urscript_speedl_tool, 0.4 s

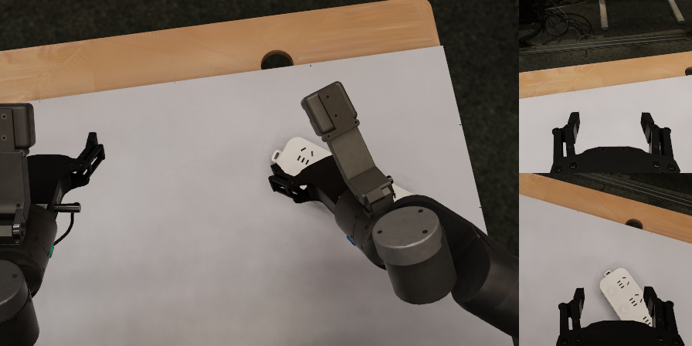R 57 872 271, -32 73 60, 88 0 47, 71. L -236 844 282, 0 58 82, 100 1 -1, 72. Camera 1050, 0 96 28, 100 0 0

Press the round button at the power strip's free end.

speedl(in_tool([0.002, 0.002, -0.002, 0.00, 0.01, 0.00]), a=5) # right
rq_move(1) # right
speedl(in_tool([0.000, 0.000, 0.000, 0.00, 0.00, 0.00]), a=5) # left
rq_move(0) # left
